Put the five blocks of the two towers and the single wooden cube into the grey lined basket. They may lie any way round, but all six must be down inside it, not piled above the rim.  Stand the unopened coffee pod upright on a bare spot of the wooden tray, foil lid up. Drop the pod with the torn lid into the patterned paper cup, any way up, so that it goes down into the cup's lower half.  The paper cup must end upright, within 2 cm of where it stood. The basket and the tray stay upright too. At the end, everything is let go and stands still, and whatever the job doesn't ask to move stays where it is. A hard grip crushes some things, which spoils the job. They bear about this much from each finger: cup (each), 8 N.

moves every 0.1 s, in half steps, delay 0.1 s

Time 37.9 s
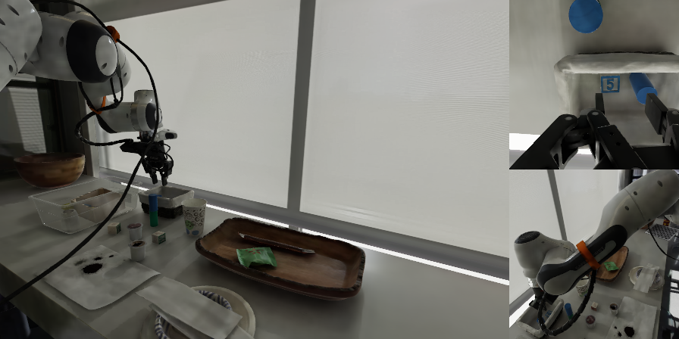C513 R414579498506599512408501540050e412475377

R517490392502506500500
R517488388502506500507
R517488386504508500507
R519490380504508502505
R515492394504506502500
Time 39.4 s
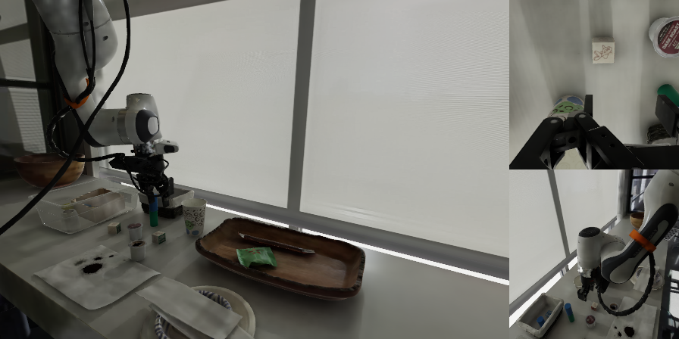C513 R428586455507599511412501548063e415453355

R496546458
R496546466
R496544474
R494532482
R494528486
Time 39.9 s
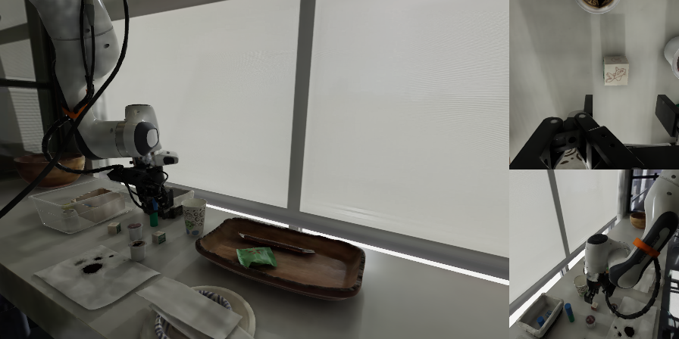C513 R429594451507599511412501548063e416454356

R492524488
R492522490
R490524490
R490524490
R488524490
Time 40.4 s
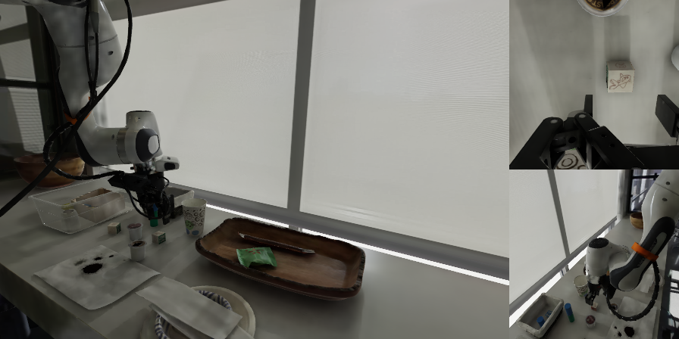C513 R429597451507599511412501547063e416455358

R488520492
R488512492
R488508492
R488504494
R488502494
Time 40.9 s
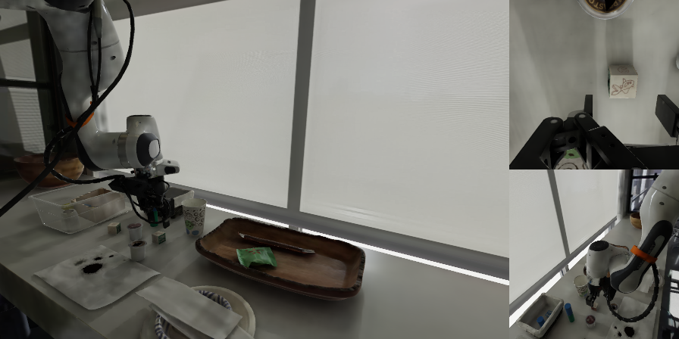C513 R430599451507599511412501547063e417456359

R486502494
R488504492
R490502490
R494500492
R498496496
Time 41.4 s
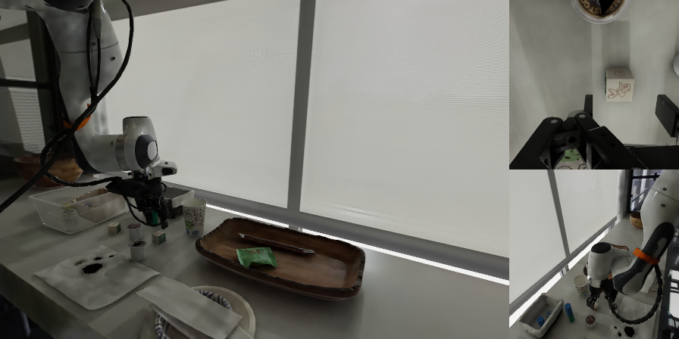C513 R428600450507599513412500547063e416456359

R500494498
R500494498
R500494498
R500494498
R500496498
hold
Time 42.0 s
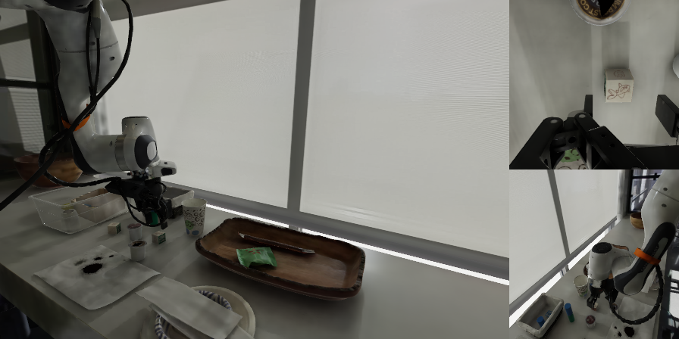C513 R428599450508599514412500547063e416456359

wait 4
R502516498
R502530498
R502534500
R504530504
R506524508
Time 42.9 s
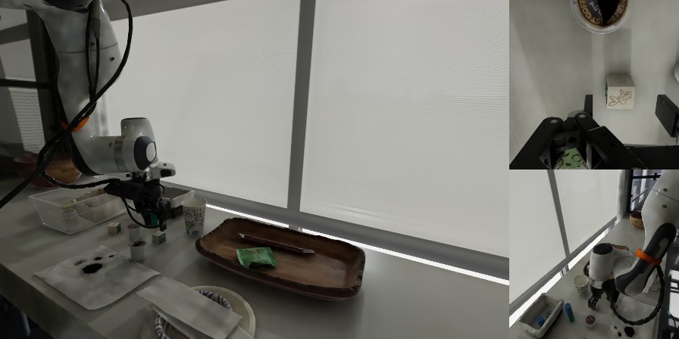C513 R427602449507599512412501547063e417456359

R506518510
R506514510
R506512512
R506512510
R504518510
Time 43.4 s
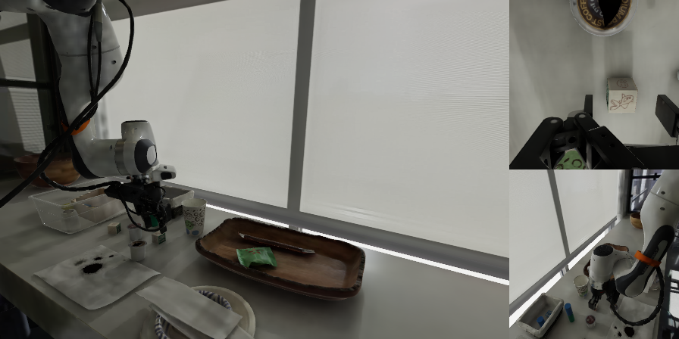C513 R428603449507599513412500547063e417457361

R504522512
R502524512
R502522512
R500520512
R500518510
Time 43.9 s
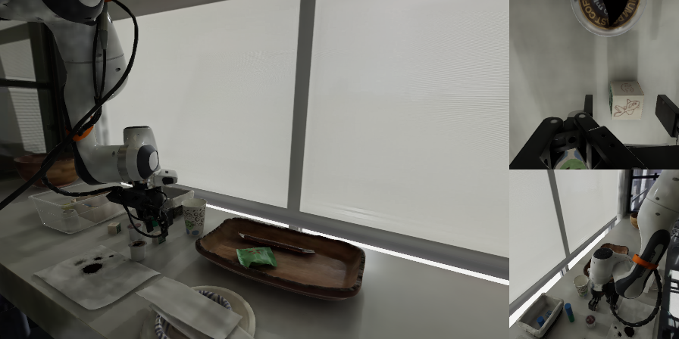C513 R429607449507599513412500547063e418460363

R500518510
R500514510
R500508510
R500504508
R498500508
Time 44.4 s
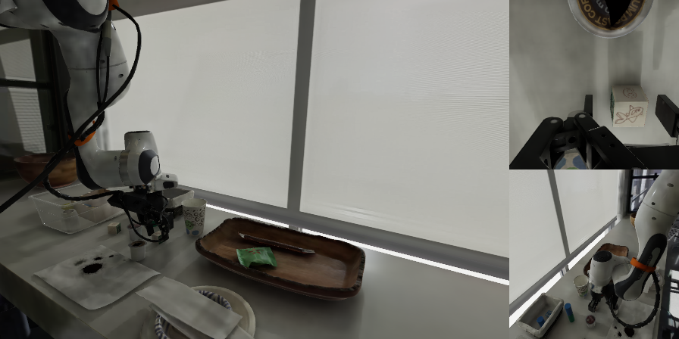C513 R429610450507599513412500547063e418461365

R498498508
R498498506
hold
hold
hold
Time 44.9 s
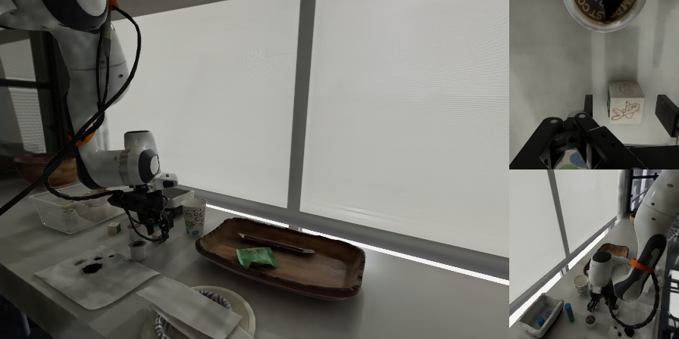C513 R429610451507599514412500547063e417461365

hold
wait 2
R500500498500502500460
R500500498500502500460
R500500498500502500460
R500500498500500500460
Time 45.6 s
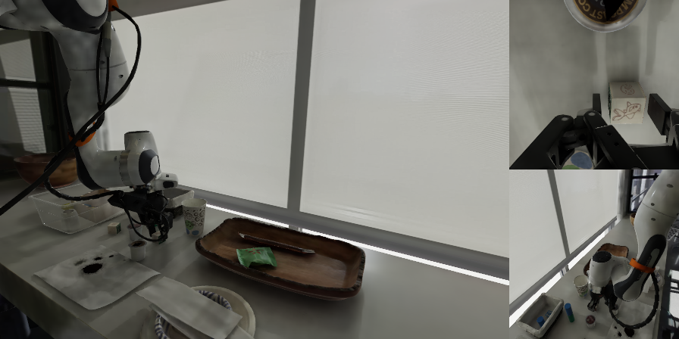C513 R429610451508599514412500547035e417462365

R500500498500500500460
R500500498500500500469
R500500498500500500470
R500500498500500500470
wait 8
R500474498
R500450498
R500406498
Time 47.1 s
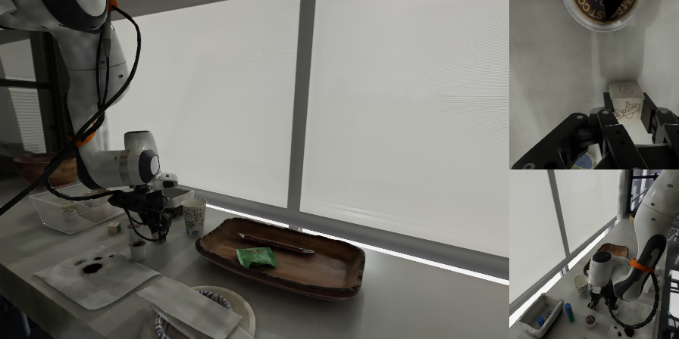C513 R429609451508599514412500547030e417460363

R498370496
R492346506
R490338514
R488368534
R485402554500496502490
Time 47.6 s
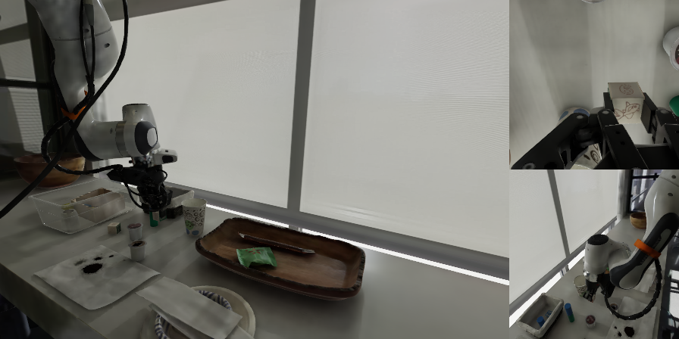C513 R429585455509599514413501549030e415453355

R485432572500494502490
R487464558500494504490
R485480568500494504490
R483488580502494504490
R481490598502492502490
